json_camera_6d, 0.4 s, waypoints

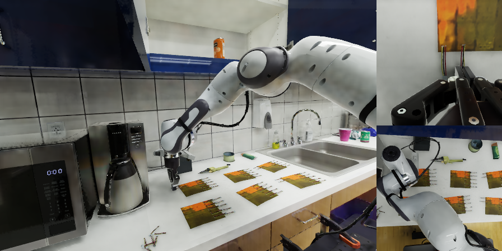R -73 314 769, 5 99 13, 40 10 -91, 5. Camera 424, -5 -99 -13
{"arm": {"position": [-0.073, 0.314, 0.769], "rotation": [0.915, -0.098, 0.391, 0.400, 0.098, -0.911], "gripper": 0.005}}

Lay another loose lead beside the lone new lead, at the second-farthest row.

{"arm": {"position": [-0.073, 0.314, 0.769], "rotation": [0.916, -0.100, 0.388, 0.397, 0.098, -0.913], "gripper": 0.020}}
